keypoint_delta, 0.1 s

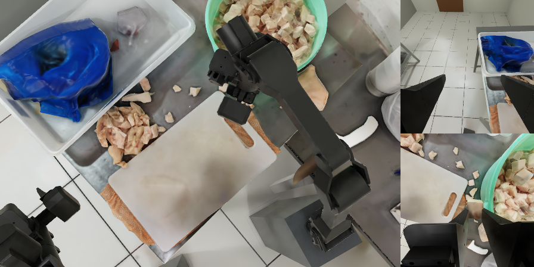R 94 978 279, -8 99 14, 41 -10 91, 17. L -337 886 8, -50 65 57, 75 0 66, 86. Camera 1226, 0 99 17, 100 0 0

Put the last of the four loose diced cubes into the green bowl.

R525492549496498521495496511 L500500500500501500500500500
